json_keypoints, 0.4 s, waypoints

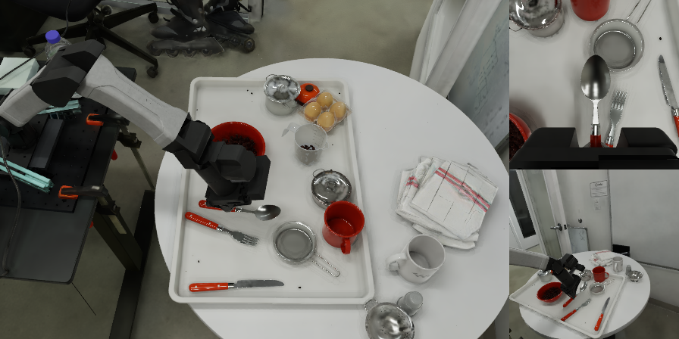R 493 -106 77, 40 -3 -92, -8 -100 0, 12. Camera 599 -579 1030, -5 52 -85, 100 9 0
{"arm": {"points": [445.5, -102.2, 186.9, 494.6, -90.3, 76.9, 492.0, -122.4, 77.0]}}

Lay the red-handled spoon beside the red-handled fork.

{"arm": {"points": [444.5, -92.8, 152.7, 490.7, -81.7, 42.0, 491.3, -101.7, 42.1]}}
